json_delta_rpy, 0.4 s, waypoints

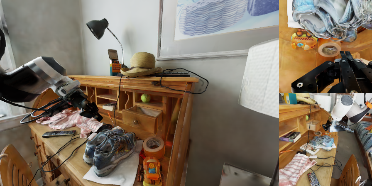R 552 -157 217, 46 -48 -75, 73 68 1, 6. Camera 316 -596 438, 77 60 -19, 62 -79 1

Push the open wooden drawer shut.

{"arm": {"position": {"x": 48.0, "y": -64.9, "z": -7.0}, "rotation": {"roll": -0.6, "pitch": 0.3, "yaw": 0.7}, "grip": 0.07}}
